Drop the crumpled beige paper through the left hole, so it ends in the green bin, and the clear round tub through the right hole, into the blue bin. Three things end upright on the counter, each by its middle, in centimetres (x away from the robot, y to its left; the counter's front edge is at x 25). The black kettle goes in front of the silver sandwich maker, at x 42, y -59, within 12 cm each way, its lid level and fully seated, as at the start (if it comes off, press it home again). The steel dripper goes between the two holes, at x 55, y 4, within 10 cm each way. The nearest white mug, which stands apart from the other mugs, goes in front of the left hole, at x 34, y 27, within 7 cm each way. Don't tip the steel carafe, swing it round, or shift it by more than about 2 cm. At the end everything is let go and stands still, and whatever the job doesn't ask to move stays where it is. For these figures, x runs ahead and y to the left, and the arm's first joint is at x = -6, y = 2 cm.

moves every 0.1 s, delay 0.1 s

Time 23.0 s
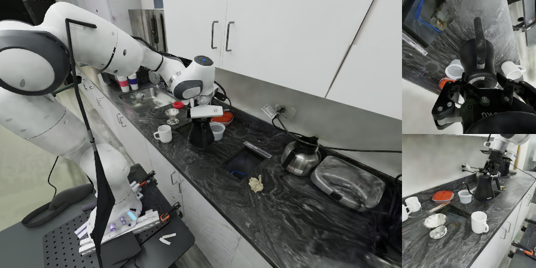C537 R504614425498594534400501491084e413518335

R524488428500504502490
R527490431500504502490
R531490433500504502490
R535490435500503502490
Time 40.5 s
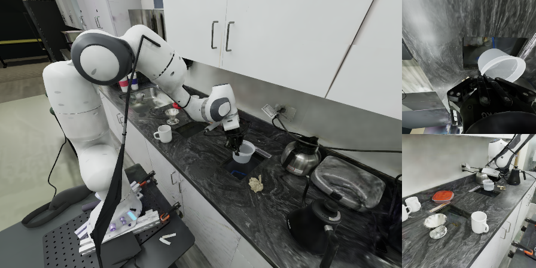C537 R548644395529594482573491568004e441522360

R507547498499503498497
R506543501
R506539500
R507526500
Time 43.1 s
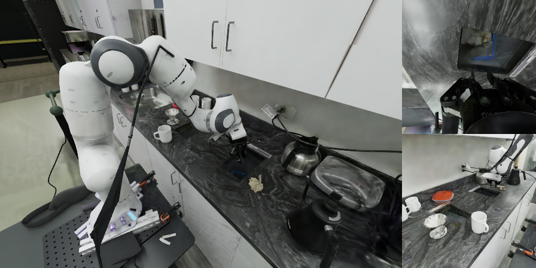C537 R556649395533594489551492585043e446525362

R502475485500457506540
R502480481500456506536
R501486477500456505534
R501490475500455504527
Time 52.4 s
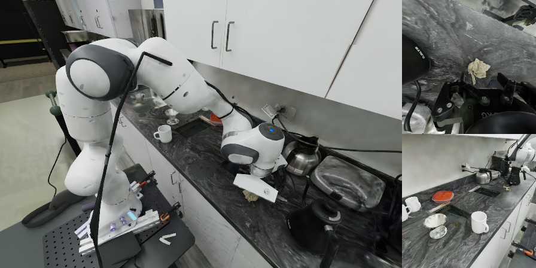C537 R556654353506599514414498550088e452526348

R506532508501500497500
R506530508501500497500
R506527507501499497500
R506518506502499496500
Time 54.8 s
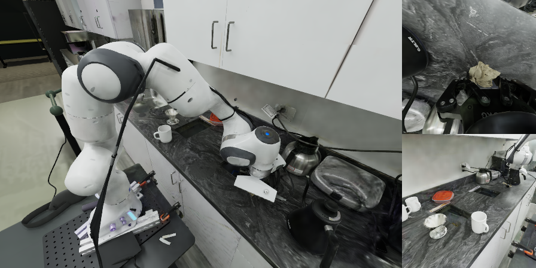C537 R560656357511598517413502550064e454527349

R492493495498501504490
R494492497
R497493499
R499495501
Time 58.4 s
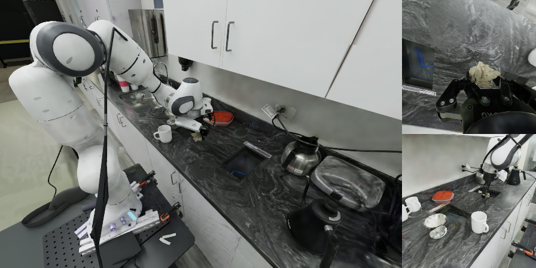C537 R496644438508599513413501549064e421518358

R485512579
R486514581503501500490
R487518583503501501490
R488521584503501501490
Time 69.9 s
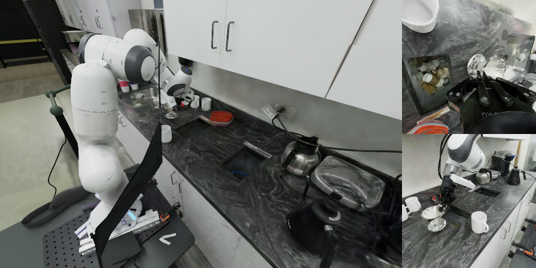C537 R452633501466585540446448566008e436526374

R496460426498507497493
R505464417497508497493
R512469413497509497493
R522476413497509497493
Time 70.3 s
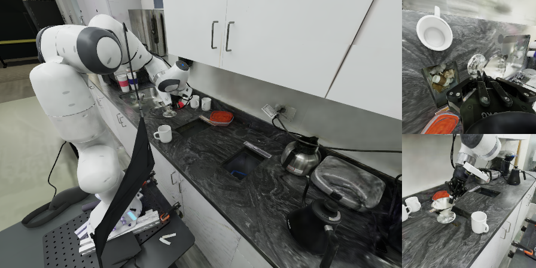C537 R453623483470586542451449570008e418519362

R527482416498509498493
R533489422499509499493
R536494427499509500493
R541500434499508500493
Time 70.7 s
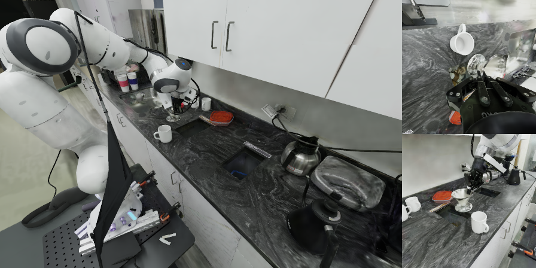C537 R464619460477587543457451576008e403518353

R544504439499508501493
R548510447499507501493
R552514452499507502493
R556519460498506502493
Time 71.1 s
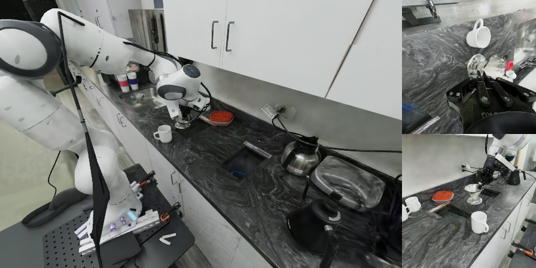C537 R480621444482586547465450579008e402518350

R561524468498506502493
R566531479498506502493
R571534489498506501493
R574538502498506501493
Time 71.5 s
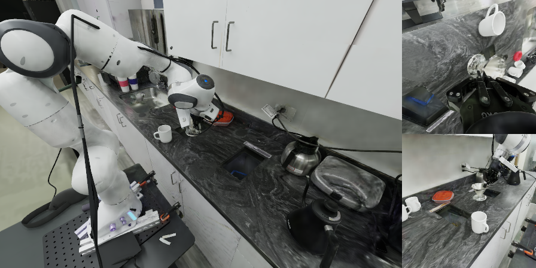C537 R497627434486586548472450582008e412518353

R576540510498506502493
R572540518498506502493
R569540523498506502493
R556536523498505502493
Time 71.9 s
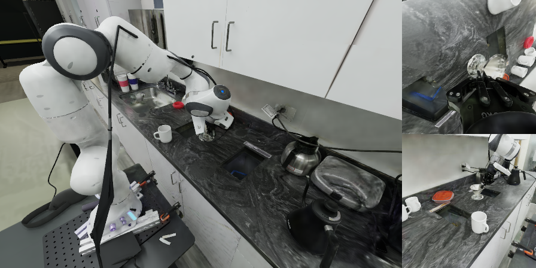C537 R516637436489586549478450584008e431520357

R545531520498505502493
R531526515498503502493
R522522510498502501493
R514520507
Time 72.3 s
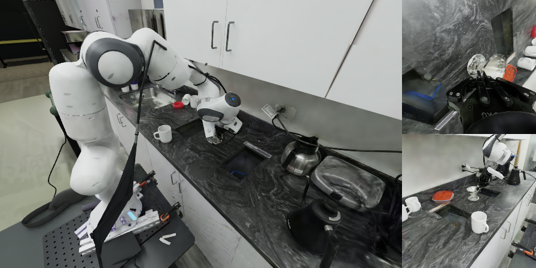C537 R525644440490586550482449584008e444524360

R510520504
R507516504
R506512504
R505508504
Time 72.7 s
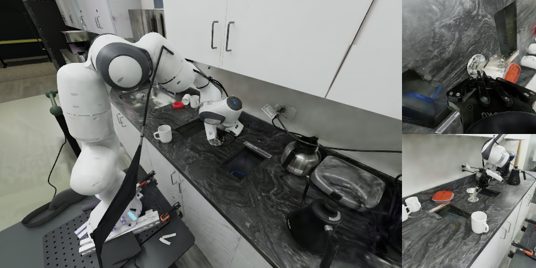C537 R526648440490586550483449584008e447525361

R505506504
R504505503498499500528
R503505502498500500528
R502504500499501501526
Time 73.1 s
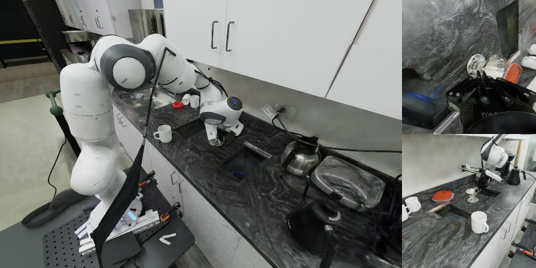C537 R527649441490587549481450585018e448526362

R501502499499501501517
R500501498499501501509
R499500498
R498500499
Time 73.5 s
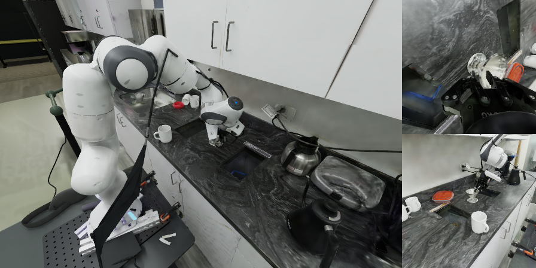C537 R528650441490587548483451585035e449526362

R498500500
R498500500
R498500499
R498500499
R498500499
R498500499
R498500499
hold
R499491494
R500483490
R501472484
R500463480
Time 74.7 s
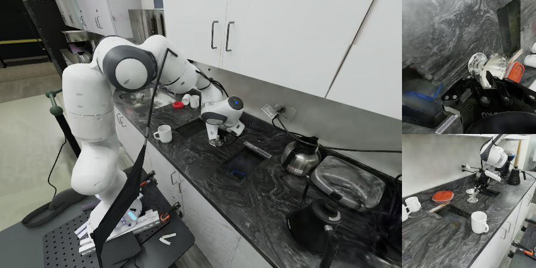C537 R529648440490587548483451586035e448526362

R492457476
R484454473
R472458469
R463462465
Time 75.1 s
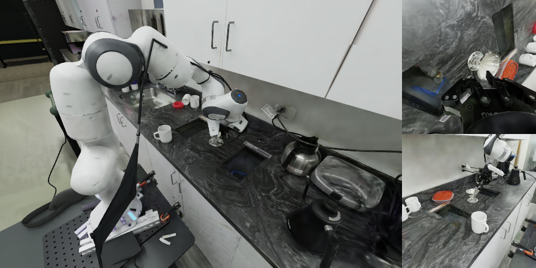C537 R528637435490587548483451585035e440522358

R462470467
R465476471
R475484480
R483490487
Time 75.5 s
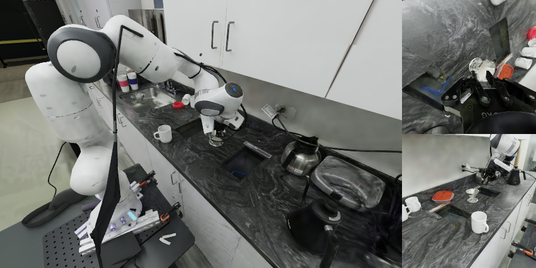C537 R520630427490587547483452586035e430519355

R489495493
R493497495
R495497497
R496496497
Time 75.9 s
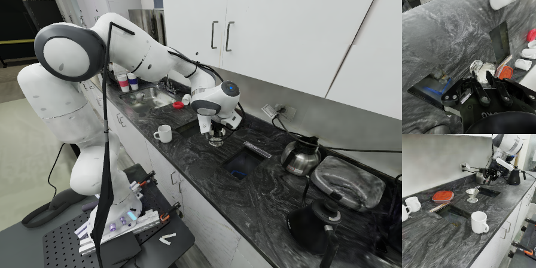C537 R519630426490588547483452586035e426518354

R496495498
R497496499
R497497501
R498498502
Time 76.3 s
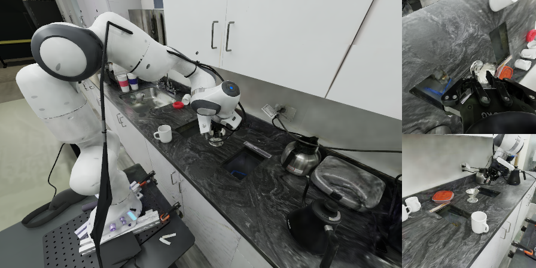C537 R518629425490587547483452586035e425518354

R499500502
hold
hold
hold
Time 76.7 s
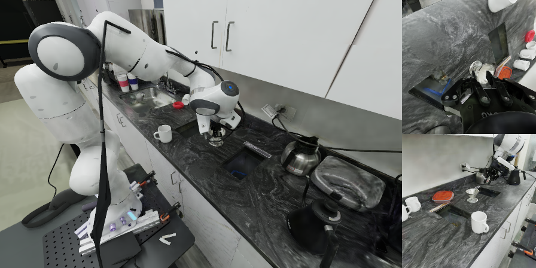C537 R517628425490587548483451585035e425518354

hold
hold
hold
hold
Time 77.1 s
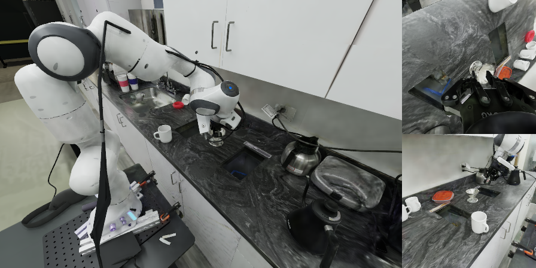C537 R517628425490587548483451585035e425518354

hold
hold
hold
hold
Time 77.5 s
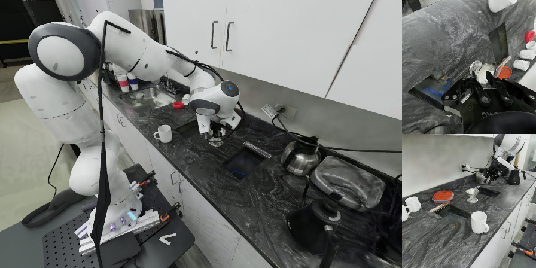C537 R517628425490587548483451585035e425518354

hold
hold
hold
hold
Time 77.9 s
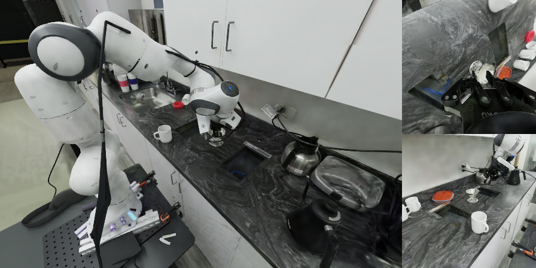C537 R517628425490587548483451585035e425518354

hold
hold
hold
hold
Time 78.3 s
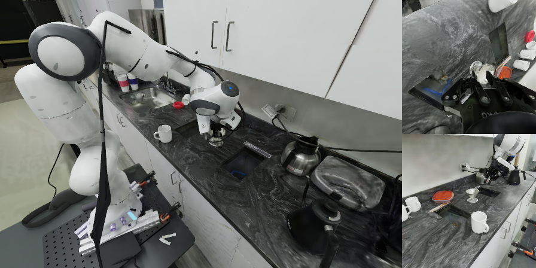C537 R517629425489587548483451585035e425518354

done
